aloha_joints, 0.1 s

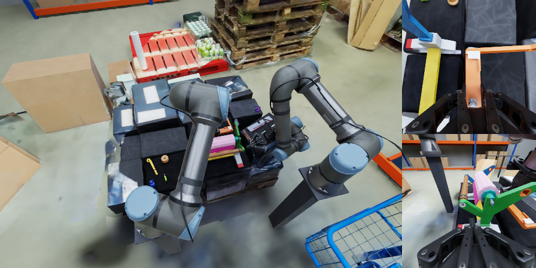R joints -68 -160 -136 57 143 -54, 334 -178 133, 0 87 -50, 100 1 0, 0. L joints -119 -149 -83 -47 101 -125, 536 4 63, -3 26 -96, 100 8 -1, 37. Camera -264 245 1146, 59 -12 -79, -22 -98 -1
[-2.084, -2.596, -1.456, -0.819, 1.757, -2.180, 0.42, -1.189, -2.798, -2.381, 0.994, 2.496, -0.938, 0.00]

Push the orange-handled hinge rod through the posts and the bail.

[-2.084, -2.573, -1.462, -0.835, 1.756, -2.180, 0.00, -1.189, -2.798, -2.381, 0.994, 2.496, -0.938, 0.00]
